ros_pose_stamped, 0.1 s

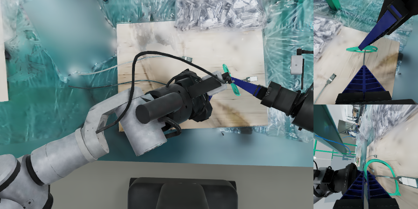R 390 -129 83, 46 87 -17, 11 -25 -96, 9. L 369 -88 45, 29 -62 -73, -90 -43 0, 2. Camera 303 -9 856, 3 8 -100, 2 -100 -8
right_pose: {position: {x: 0.3901, y: -0.1287, z: 0.0830}, orientation: {x: -0.759, y: 0.102, z: -0.221, w: 0.603}}
right_gripper: {position: 0.0093}
left_pose: {position: {x: 0.3690, y: -0.0879, z: 0.0449}, orientation: {x: 0.787, y: -0.496, z: 0.309, w: 0.196}}
left_gripper: {position: 0.0023}

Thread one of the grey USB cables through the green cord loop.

right_pose: {position: {x: 0.3902, y: -0.1287, z: 0.0830}, orientation: {x: -0.760, y: 0.101, z: -0.222, w: 0.603}}
right_gripper: {position: 0.0000}
left_pose: {position: {x: 0.3710, y: -0.1091, z: 0.0335}, orientation: {x: 0.788, y: -0.497, z: 0.308, w: 0.195}}
left_gripper: {position: 0.0000}
